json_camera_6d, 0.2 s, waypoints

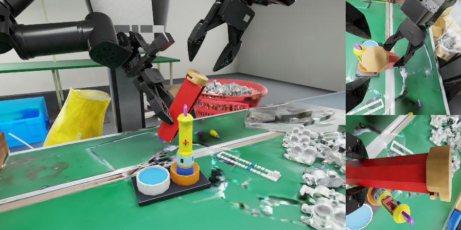R 5 13 622, 55 84 -2, -41 24 -88, 47. L 78 -129 548, -44 79 42, 85 22 48, 73. Camera 366, -2 -94 -34
{"right": {"position": [0.005, 0.013, 0.622], "rotation": [0.732, -0.493, -0.471, -0.405, 0.241, -0.882], "gripper": 0.047}, "left": {"position": [0.078, -0.129, 0.548], "rotation": [-0.287, -0.567, 0.772, 0.851, 0.220, 0.477], "gripper": 0.073}}

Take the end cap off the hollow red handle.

{"right": {"position": [0.005, 0.013, 0.622], "rotation": [0.731, -0.493, -0.472, -0.405, 0.243, -0.881], "gripper": 0.031}, "left": {"position": [0.075, -0.124, 0.550], "rotation": [-0.278, -0.566, 0.776, 0.851, 0.230, 0.472], "gripper": 0.074}}
